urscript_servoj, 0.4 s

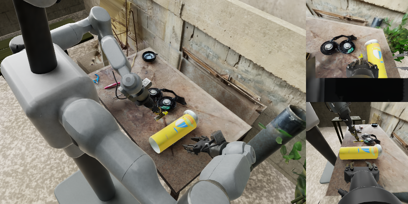R joints 26 5 -87 89 45 13 -62, 377 -312 82, 6 71 -71, 100 -8 0, 59. L joints 154 76 -95 -111 -144 -17 -62, 396 -105 80, 45 -24 -86, -10 -97 22, 22. Camera -75 -571 926, 44 50 -75, 75 -66 0
servoj([0.4581, 0.0818, -1.5196, 1.5575, 0.7797, 0.2235, -1.0867]) # right
rq_move(86) # right
servoj([2.6879, 1.3178, -1.6605, -1.9421, -2.5135, -0.3022, -1.0774]) # left
rq_move(193) # left

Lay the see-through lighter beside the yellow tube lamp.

rq_move(85) # right
servoj([2.7283, 1.3661, -1.6269, -1.8846, -2.4999, -0.3421, -1.0371]) # left
rq_move(255) # left
